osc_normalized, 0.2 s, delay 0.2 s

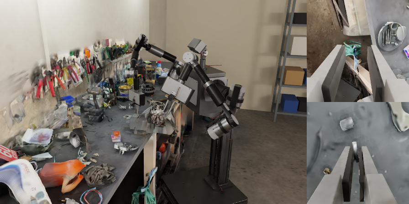R 433 -166 46, 2 1 -100, 28 -96 0, 4. L 444 428 286, 43 -7 -90, 60 -72 34, 18. Camera 948 1616 805, -32 -88 -34, -94 34 0

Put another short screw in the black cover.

[0.122, 0.187, 0.184, 0.070, -0.135, 0.105, 1.00, 0.000, 0.000, 0.000, 0.000, 0.000, 0.000, 0.58]
